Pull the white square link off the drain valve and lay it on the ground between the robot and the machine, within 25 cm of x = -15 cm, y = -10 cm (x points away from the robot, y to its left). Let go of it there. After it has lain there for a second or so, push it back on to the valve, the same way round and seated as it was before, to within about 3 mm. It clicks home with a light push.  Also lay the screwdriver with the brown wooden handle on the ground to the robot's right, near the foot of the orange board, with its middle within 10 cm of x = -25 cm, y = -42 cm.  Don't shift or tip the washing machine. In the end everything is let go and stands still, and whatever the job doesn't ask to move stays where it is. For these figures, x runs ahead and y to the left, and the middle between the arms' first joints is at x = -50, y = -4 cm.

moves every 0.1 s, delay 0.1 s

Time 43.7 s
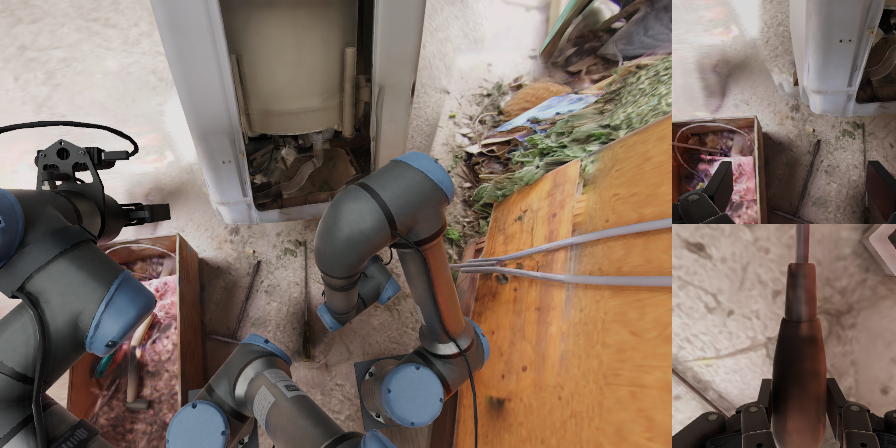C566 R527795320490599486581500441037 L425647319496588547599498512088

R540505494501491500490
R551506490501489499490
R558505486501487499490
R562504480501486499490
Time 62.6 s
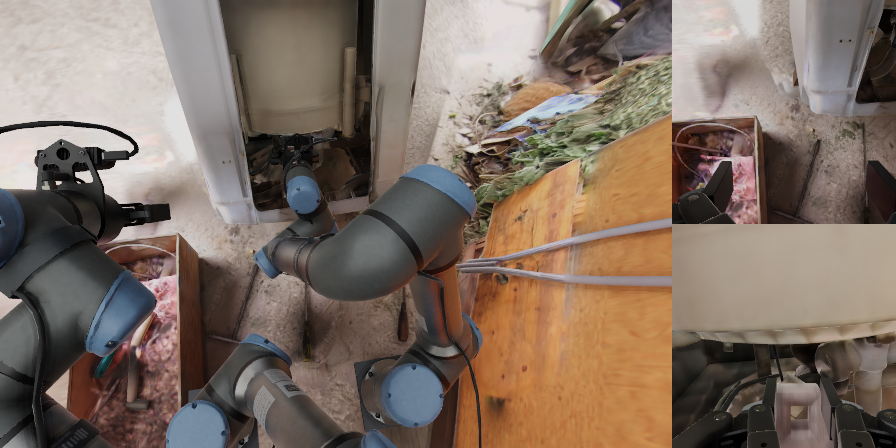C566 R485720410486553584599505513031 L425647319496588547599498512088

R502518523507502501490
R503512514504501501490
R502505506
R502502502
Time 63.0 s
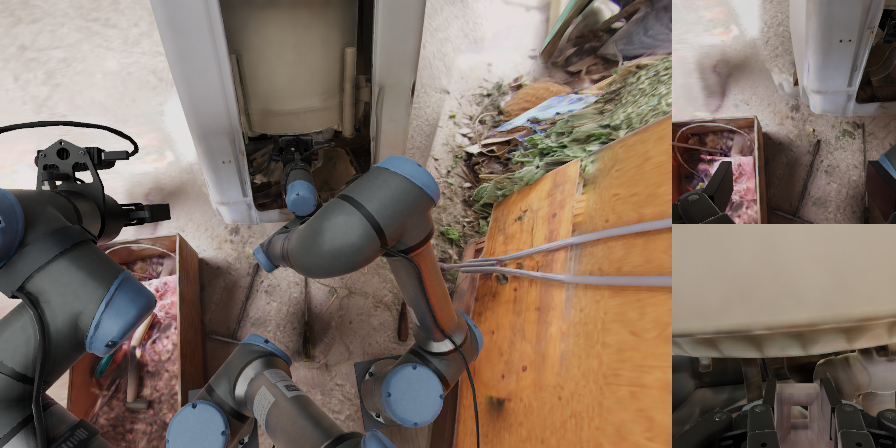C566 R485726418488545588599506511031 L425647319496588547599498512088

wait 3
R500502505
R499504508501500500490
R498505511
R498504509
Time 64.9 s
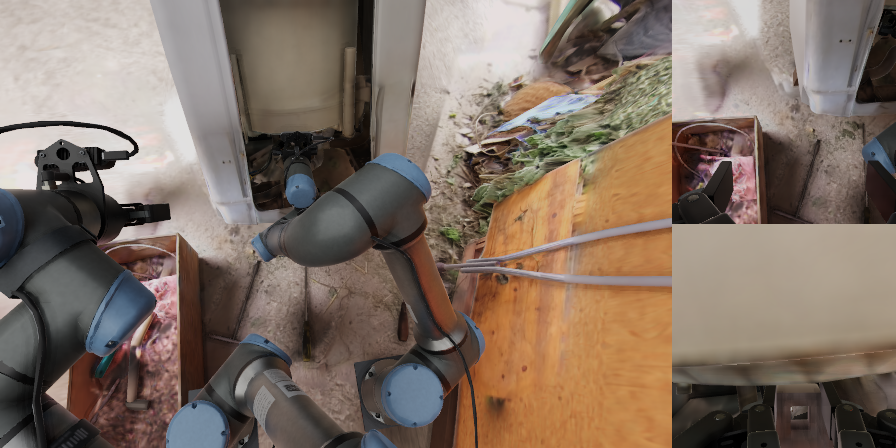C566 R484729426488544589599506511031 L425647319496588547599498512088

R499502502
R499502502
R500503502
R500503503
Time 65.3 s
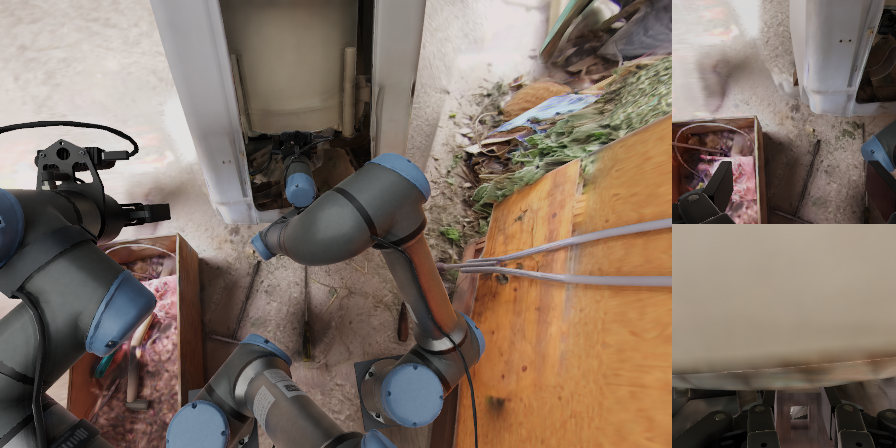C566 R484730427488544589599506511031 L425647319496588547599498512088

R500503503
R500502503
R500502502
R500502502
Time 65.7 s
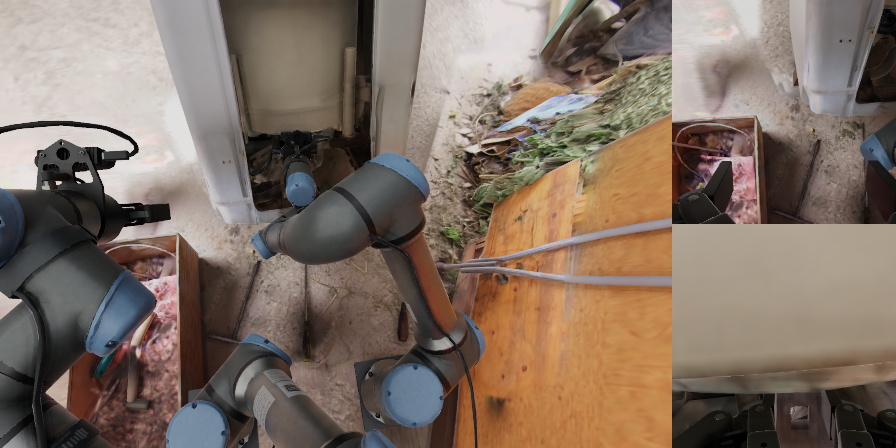C566 R484730428488544589599506511031 L425647319496588547599498512088

R500502502
R500502502
hold
hold
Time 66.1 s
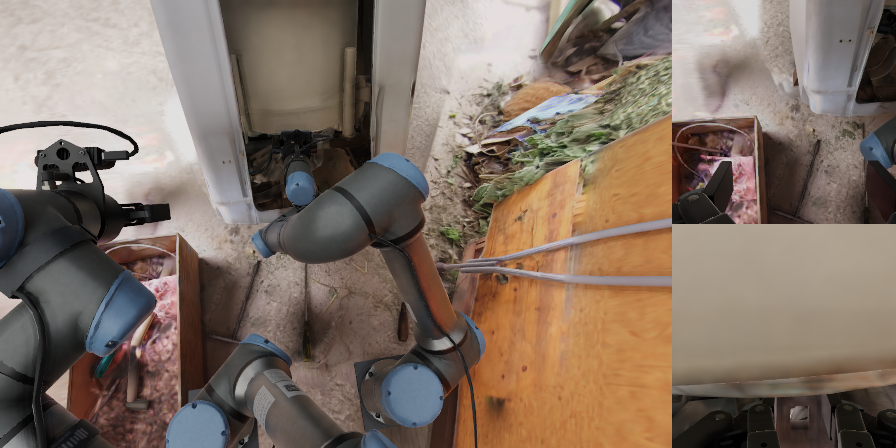C566 R484731429488544589599506511031 L425647319496588547599498512088

hold
R500501500500501500514
R500501500500501500508
R500501500500501500508
hold
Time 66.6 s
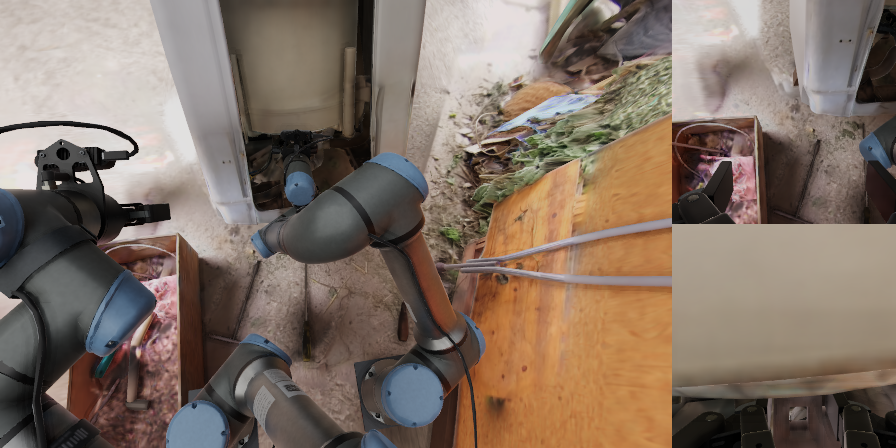C566 R484731429488544589599506510039 L425647319496588547599498512088

hold
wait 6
R501497495
R502494491
R502492489
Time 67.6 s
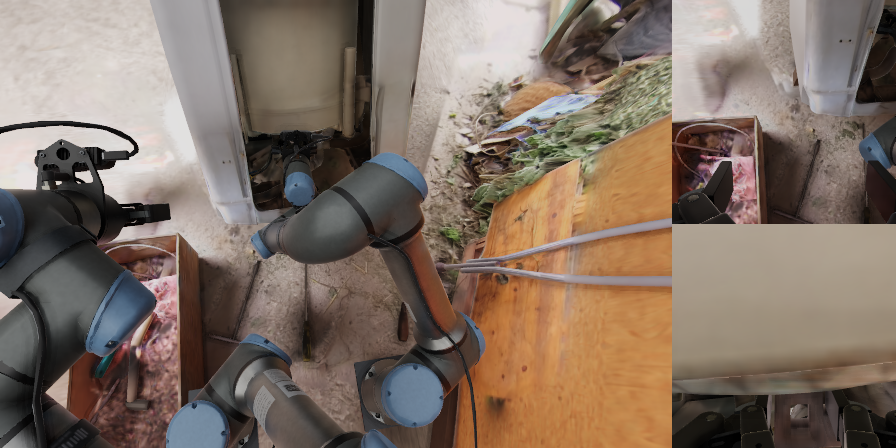C566 R484731428488544589599506510039 L425647319496588547599498512088

R502491490501500500509
R501493490501500500509
R502493490501500500508
R501493492
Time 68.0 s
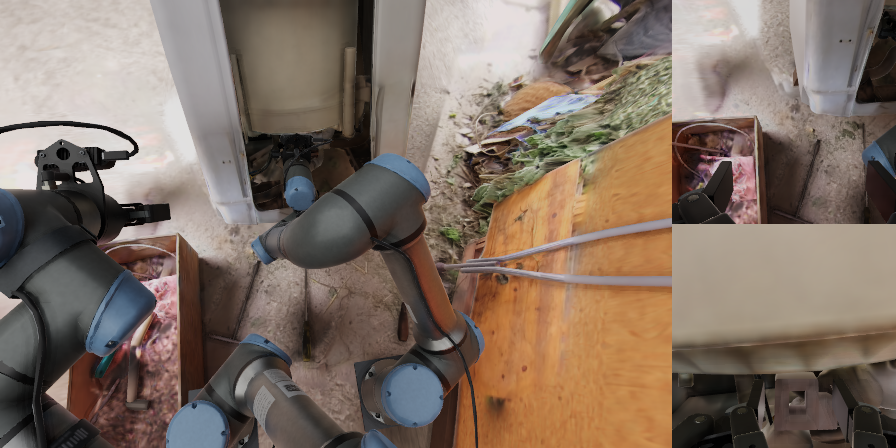C566 R485729424489544589599505510048 L425647319496588547599498512088

R502494493
R501495493
R502495493
R501495494
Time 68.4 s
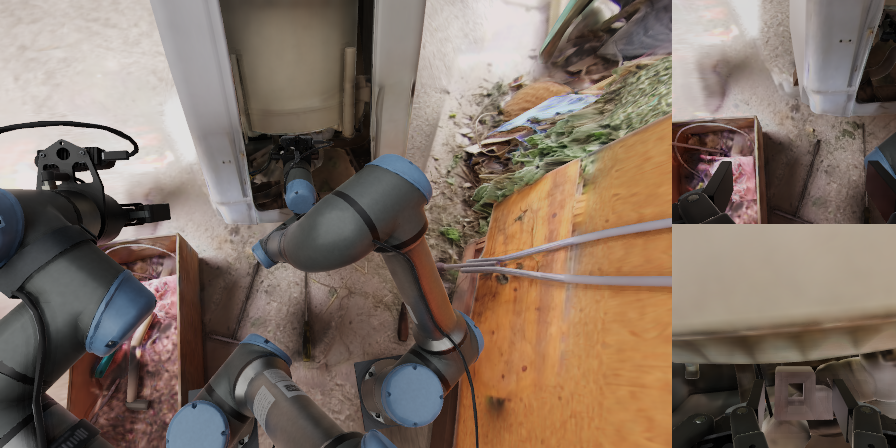C566 R485728422489544589599505510048 L425647319496588547599498512088

R501495495
R501496495
R501496496
R501496496
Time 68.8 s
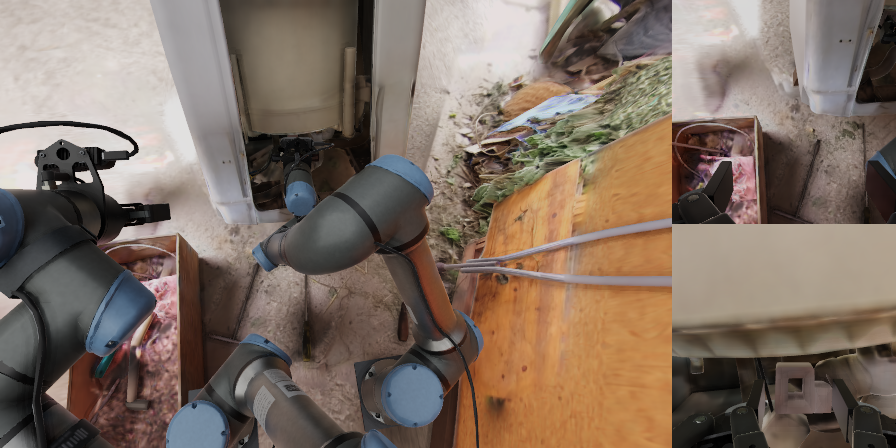C566 R485727420489544589599505510048 L425647319496588547599498512088

R501496497
R501496496
R501497497
R500496497
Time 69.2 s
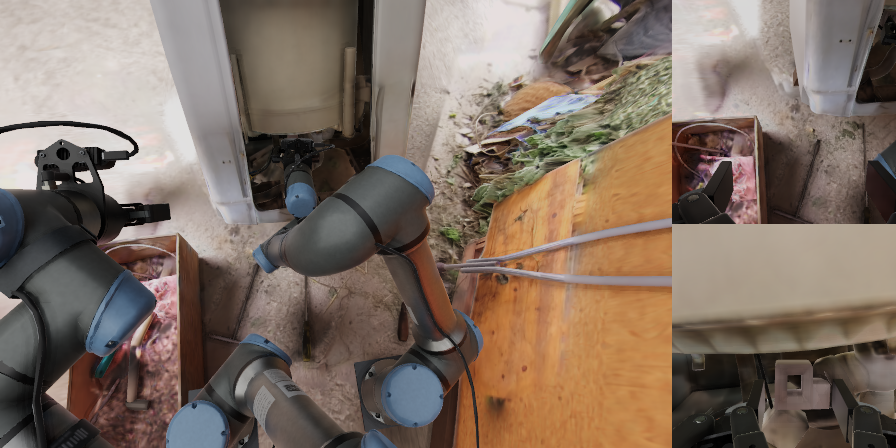C566 R486727419489544589599505510048 L425647319496588547599498512088

R500497497
R501496497
R501497497
R501496497
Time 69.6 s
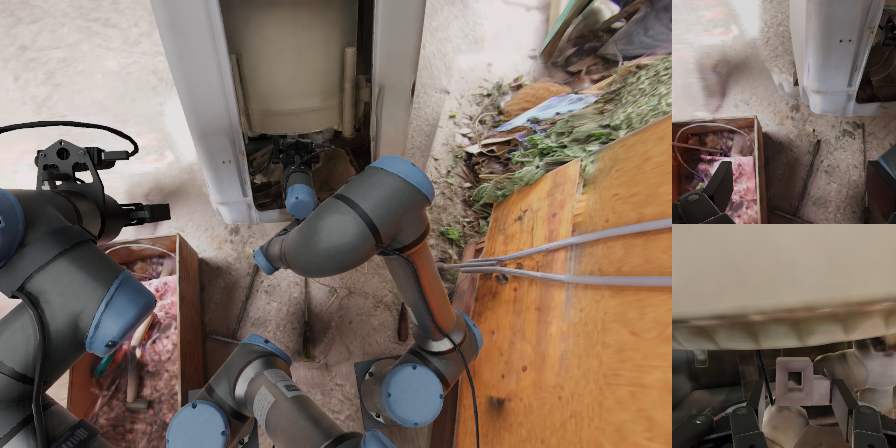C566 R486726418489544589599505510048 L425647319496588547599498512088

R501497497
R501497497
R501497497
R500496497
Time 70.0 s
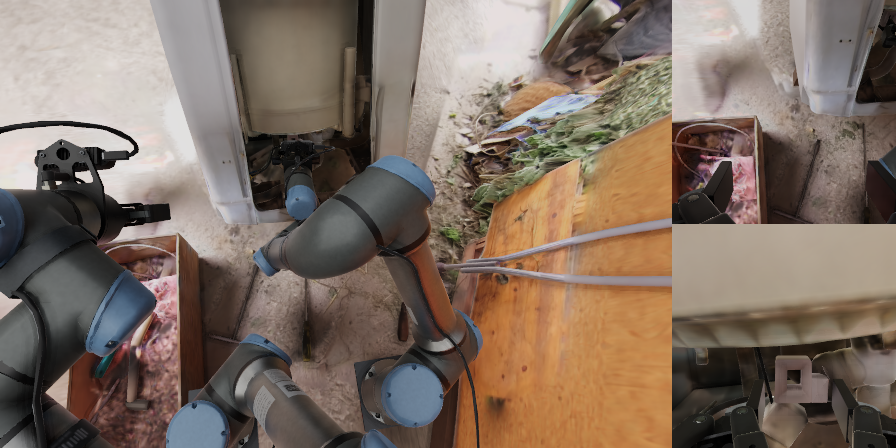C566 R486726417489544589599505510048 L425647319496588547599498512088

R501496498
R500497499
R501498499
R500498500
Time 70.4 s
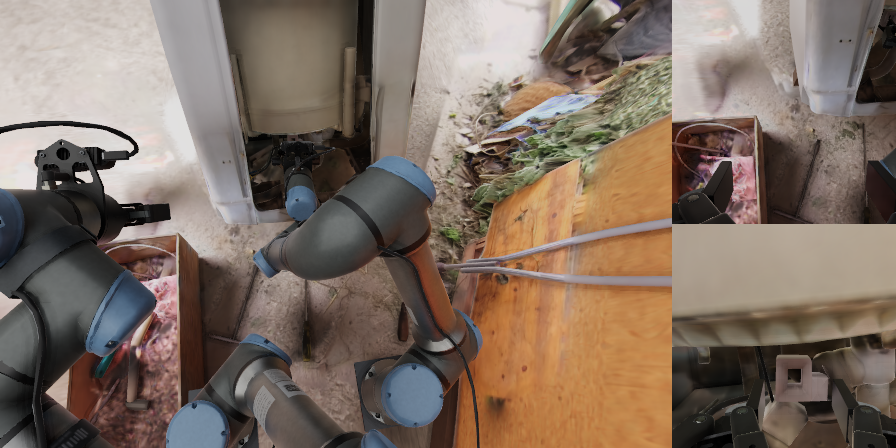C566 R486726416489544589599505510048 L425647319496588547599498512088

R501498500
R500498500
hold
hold
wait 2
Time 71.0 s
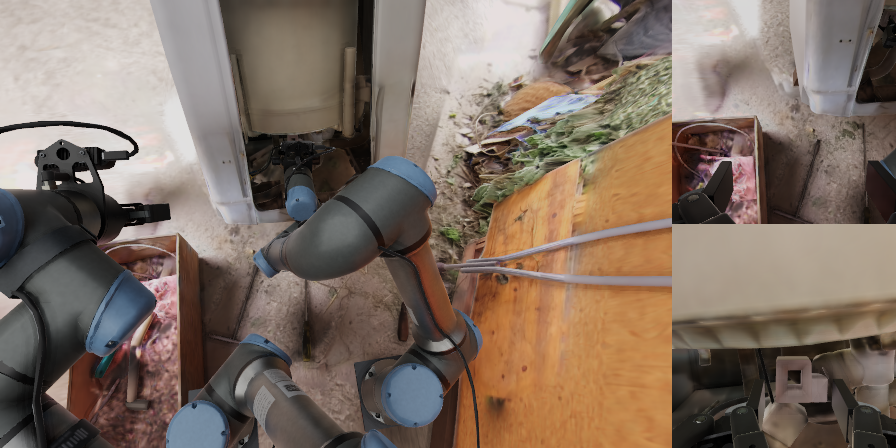C566 R486725416489544589599505510048 L425647319496588547599498512088

hold
hold
hold
hold
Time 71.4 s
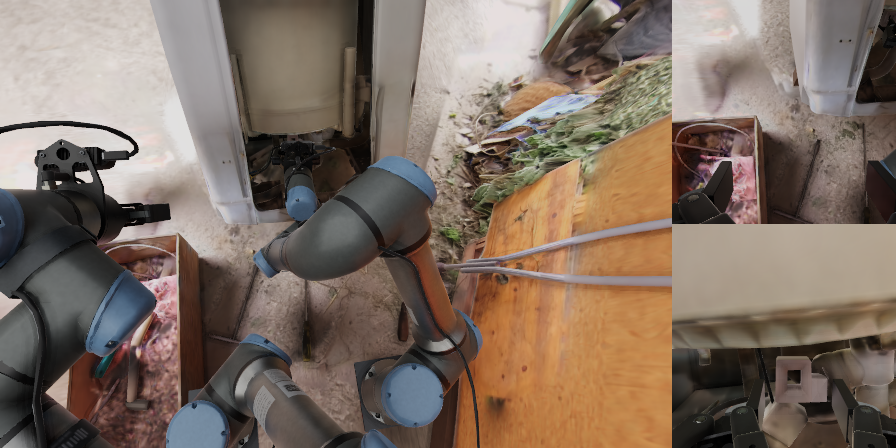C566 R486725416489544589599505510048 L425647319496588547599498512088

hold
hold
hold
hold
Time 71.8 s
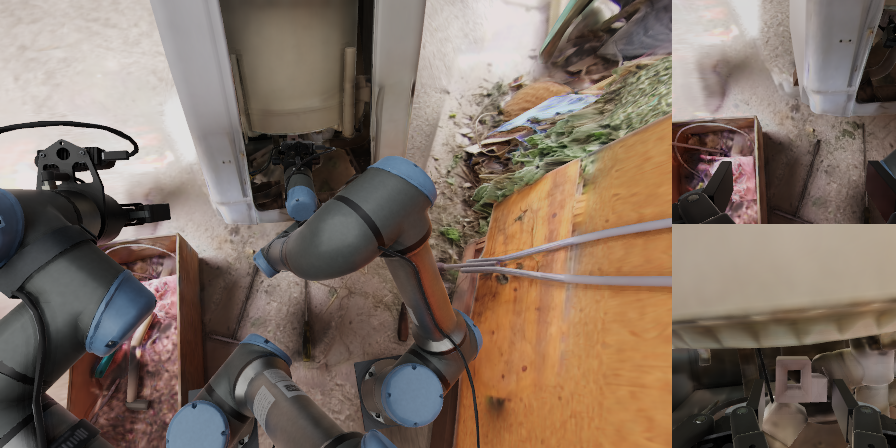C566 R486725416489544589599505510048 L425647319496588547599498512088

hold
hold
hold
hold
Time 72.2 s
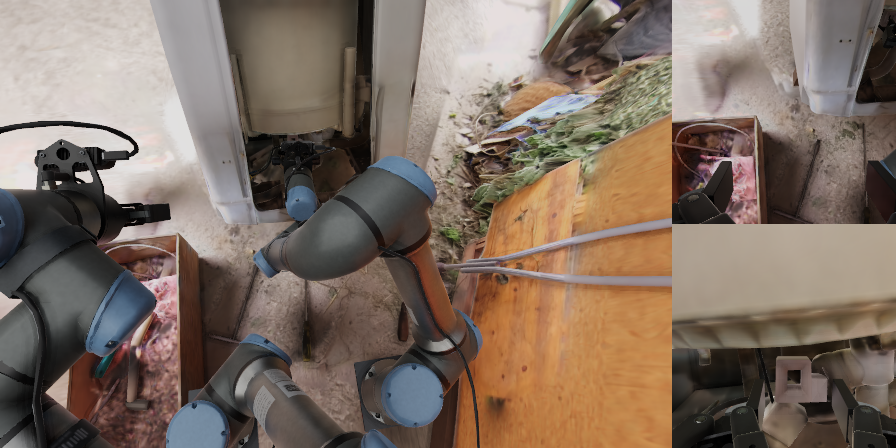C566 R486725416489544589599505510048 L425647319496588547599498512088

done
